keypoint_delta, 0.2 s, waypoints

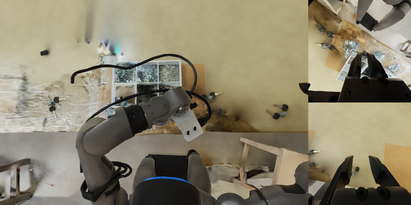R 398 572 173, -11 77 63, 99 0 17, 36. L 26 615 91, 1 100 -7, -85 -3 -52, 13. Camera 701, -6 97 21, 100 6 0

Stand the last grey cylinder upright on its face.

R500500500495500499504500501 L518494514542497484516495475
